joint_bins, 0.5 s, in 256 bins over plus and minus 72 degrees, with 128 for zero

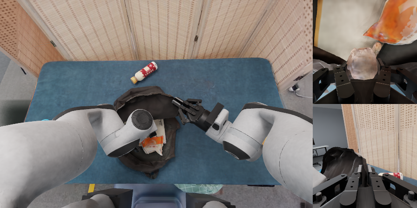R joints -4 -4 2 -164 121 103 159, 434 -71 234, 57 82 -4, 81 -58 -12, 10. L joints 26 0 -50 -162 29 150 -39, 306 138 54, -2 28 -96, -84 -52 -14, 47. Camera 149 -22 856, 40 5 -91, 5 -100 -4

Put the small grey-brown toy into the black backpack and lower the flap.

128 128 128 128 128 128 128 0 128 128 128 128 128 128 128 22
